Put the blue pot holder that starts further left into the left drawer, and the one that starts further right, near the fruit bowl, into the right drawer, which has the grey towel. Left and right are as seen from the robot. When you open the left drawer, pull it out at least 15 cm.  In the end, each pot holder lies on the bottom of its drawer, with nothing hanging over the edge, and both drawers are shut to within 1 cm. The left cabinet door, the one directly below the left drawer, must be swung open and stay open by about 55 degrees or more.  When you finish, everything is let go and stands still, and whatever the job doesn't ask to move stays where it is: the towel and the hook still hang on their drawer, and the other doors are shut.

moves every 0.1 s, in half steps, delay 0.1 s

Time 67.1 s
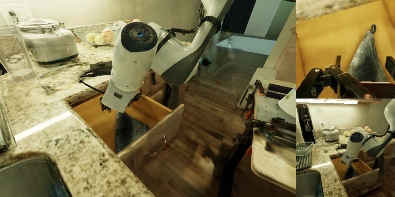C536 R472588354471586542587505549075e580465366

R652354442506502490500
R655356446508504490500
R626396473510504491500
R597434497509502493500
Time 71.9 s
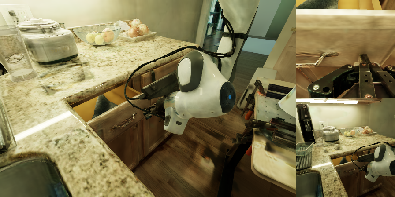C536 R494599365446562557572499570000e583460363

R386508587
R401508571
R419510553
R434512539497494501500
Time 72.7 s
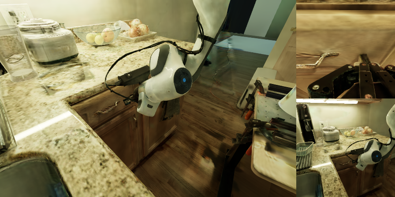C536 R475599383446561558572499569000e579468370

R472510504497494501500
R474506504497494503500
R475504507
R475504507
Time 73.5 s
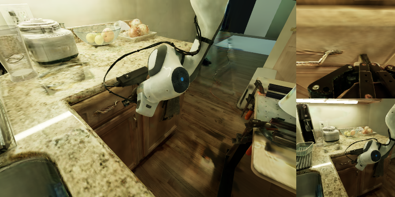C536 R474601382445563555571500571000e579470371

R482496512
R482496512
R481496514
R481496514
R482496512
R481496514
R483496515
R513504495
R543512475
R567532463
R594548453
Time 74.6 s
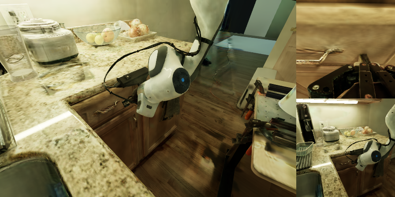C536 R474601382444563555570500571000e579470371

R591584464501502503536
R580614479503502503536
R564638498503502503533
R554654512500502504523
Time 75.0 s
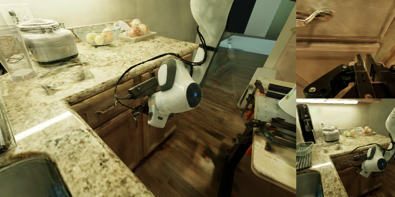C536 R485614379445563555570499572018e577474371

R527642518500502504514
R502626520500502506500
R481598518500502506500
R470578515500502506500
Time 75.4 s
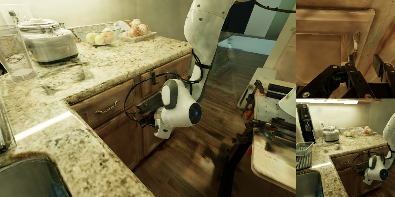C536 R490634384446563555570498571036e572488372

R468556510500500506500
R466542508
R470534505
R472532504
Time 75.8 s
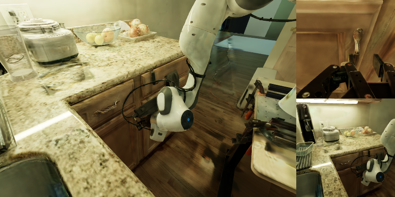C536 R486642389445561557571499570036e571498373

R483526495
R492520488
R499514482496496500464
R501510481496496500464
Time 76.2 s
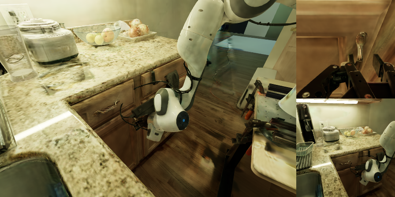C536 R483645391445561557571499570035e571502374

R501506481496496500466e495498485
R502506484498498499477e495498485
R509506493498500499487
R513506495498502499491
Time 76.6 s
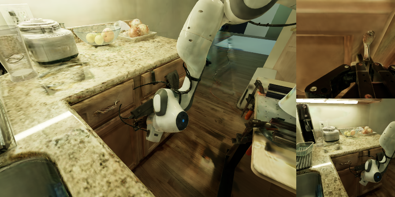C536 R481645389444561556570500571009e570503373

R513506495498502499491
R513506495498502499491
R513506495
R513506495
R513506495
R513506495
R513506495
R513506495
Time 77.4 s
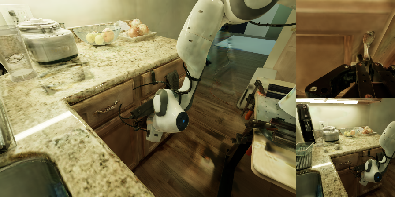C536 R481645389443561556570500572009e570503372

R513506495
R513506495
R513506495
R513506495
R513506495
R513506495
R513506495
R513506495
R513506495
R513506495
R513506495
R526506480
R539506464
R560506434
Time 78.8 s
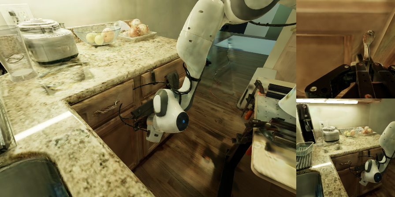C536 R482645389443561556570500571009e570503372

R577506409
R587504385
R590504369
R586504358
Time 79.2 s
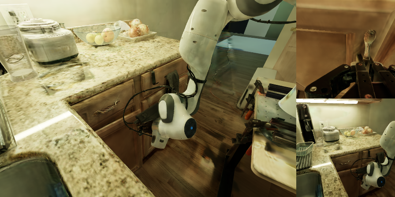C536 R489645380444560557571501570009e569500367

R576504354
R566502354
R557502355
R545500356
